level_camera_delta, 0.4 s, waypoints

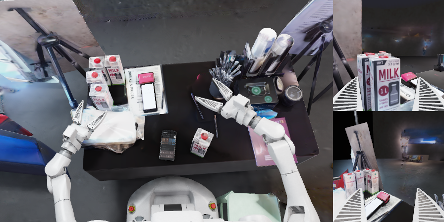R 165 1034 564, -73 13 67, 67 0 74, 108. L -366 1173 544, 41 1 91, 91 2 -41, 118. Camera 1324, -1 91 41, 100 1 0

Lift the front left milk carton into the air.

R500500500500500500501 L528497568501501500501
